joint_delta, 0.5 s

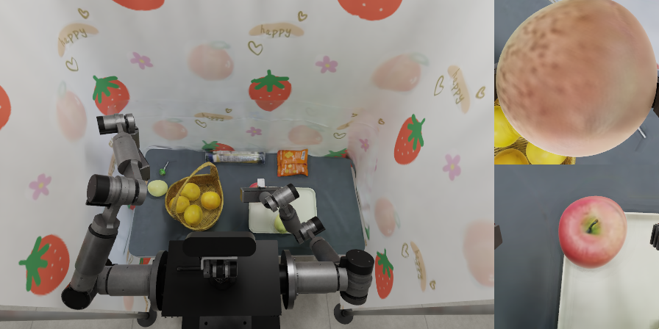R joints 139 -102 -117 -111 3 129 31, 382 -116 151, 53 9 -85, 4 -100 -8, 91. L joints 136 -115 -53 -75 -27 -83 78, 370 350 271, -19 22 -96, 82 57 -3, 71. Camera -94 -43 1296, 46 -3 -89, -2 -100 2

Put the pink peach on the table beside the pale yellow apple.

R493505451517462502515501 L581434415310489827624494
